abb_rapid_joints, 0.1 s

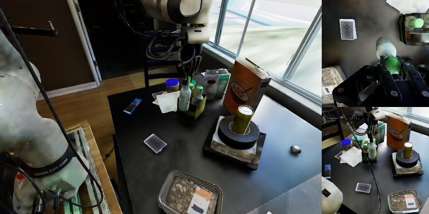R joints -11 3 12 -128 -1 128 78, 521 14 290, -4 0 -100, 96 26 -4, 25. Camera 142 -403 627, 39 65 -65, 85 -53 -2
MoveAbsJ [-10.9,2.7,12.4,-127.7,-1.3,128.2,78.5], vmax, fine, tool0;
g_MoveTo 25.2;

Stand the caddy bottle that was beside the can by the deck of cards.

MoveAbsJ [-11.7,-1.3,11.6,-137.6,-0.7,136.3,76.6], vmax, fine, tool0;
g_MoveTo 0.2;
